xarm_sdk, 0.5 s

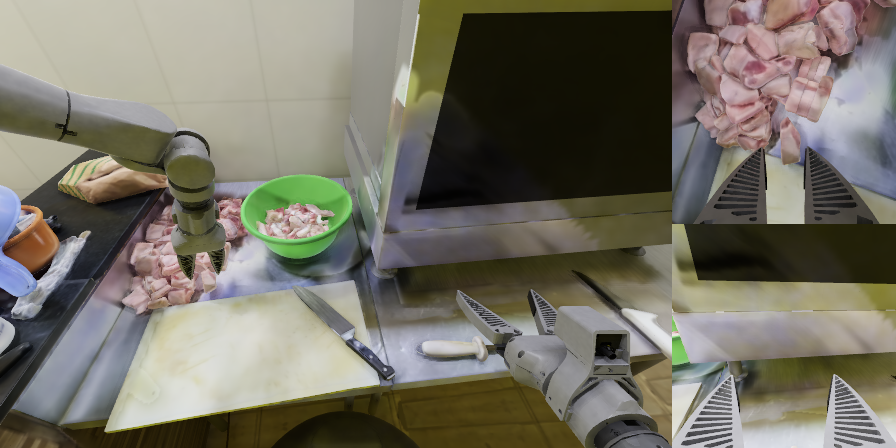R 345 -263 195, 93 -1 -37, -1 -100 2, 119. L 487 361 91, 6 26 -96, 43 -88 -21, 51. Base. Camera 59 27 625, 75 1 -66, 1 -100 0
right.set_servo_cartesian([344.6, -263.2, 195.0, 176.1, -68.4, 3.3])
right.set_gripper_position(844)
left.set_servo_cartesian([486.9, 360.7, 91.2, -167.7, -9.6, 24.2])
left.set_gripper_position(365)
base.move(0.0, 0.0, 0.0)

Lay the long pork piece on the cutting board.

right.set_servo_cartesian([344.7, -263.3, 194.9, 176.1, -68.4, 3.3])
left.set_servo_cartesian([490.8, 363.1, 47.2, -167.8, -9.1, 23.4])
left.set_gripper_position(368)
base.move(-0.1, 0.2, 0.0)
